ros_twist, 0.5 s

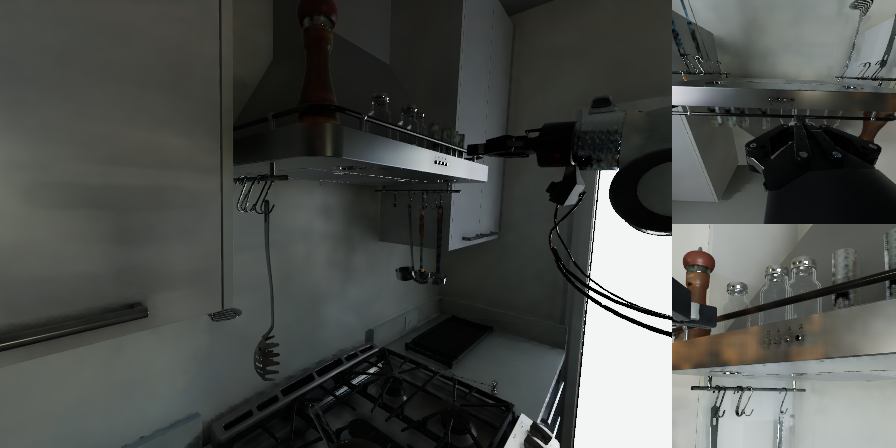R 415 166 794, 95 31 3, -31 95 -1, 3. Camera -4 684 693, 89 -45 -9, -45 -89 2

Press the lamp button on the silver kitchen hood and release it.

twist: {linear: {x: -0.017, y: -0.005, z: 0.000}, angular: {x: -0.01, y: 0.00, z: 0.00}}
gripper: {position: 0.072}
